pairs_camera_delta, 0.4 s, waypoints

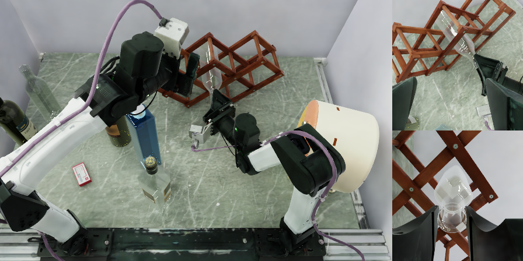R 59 -104 985, -59 -68 44, -7 -50 -87, 30. L -45 -154 761, 43 -54 72, 88 43 -20, 87. Camera 949, 3 -51 -86

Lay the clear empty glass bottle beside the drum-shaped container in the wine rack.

R: position x=-3 y=-14 z=+23 rotation rx=-0.4 ry=+0.1 rz=-0.7 grip=-30 | L: position x=+0 y=+0 z=+0 rotation rx=-0.3 ry=+0.0 rz=-0.3
